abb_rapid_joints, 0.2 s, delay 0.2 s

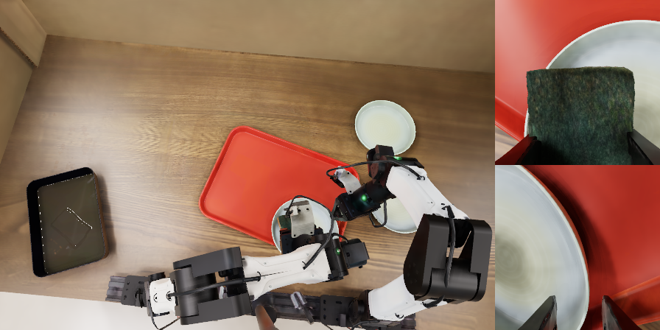R joints -1 106 60 -61 -22 -29, 239 -188 47, -27 38 -88, 36 -81 -46, 27. L joints -73 116 81 -60 -30 -89, 183 -64 74, 45 21 -87, 28 -96 -8, 45. Camera 74 51 924, 31 2 -95, 9 -100 1
T_ROB_R: MoveAbsJ [-1.0,106.1,60.1,-61.4,-21.9,-29.5], vmax, fine, tool0;
T_ROB_R: g_MoveTo 27.2;
T_ROB_L: MoveAbsJ [-73.3,115.9,80.7,-59.6,-29.8,-89.3], vmax, fine, tool0;
T_ROB_L: g_MoveTo 44.6;

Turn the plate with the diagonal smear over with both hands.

T_ROB_R: MoveAbsJ [-0.9,108.6,58.5,-59.0,-21.9,-29.3], vmax, fine, tool0;
T_ROB_R: g_MoveTo 28.0;
T_ROB_L: MoveAbsJ [-73.4,118.5,81.8,-58.2,-29.6,-89.5], vmax, fine, tool0;
T_ROB_L: g_MoveTo 34.4;
